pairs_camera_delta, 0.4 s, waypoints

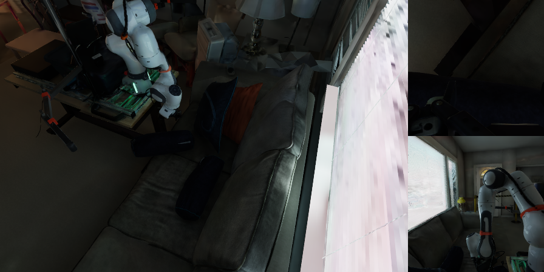R -234 -107 1509, -23 40 89, 96 -7 28, 88. Camera 1449, 0 -64 -77

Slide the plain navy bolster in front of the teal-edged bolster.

position x=+16 y=+37 z=+55 rotation rx=-0.8 ry=-0.7 rz=-1.0
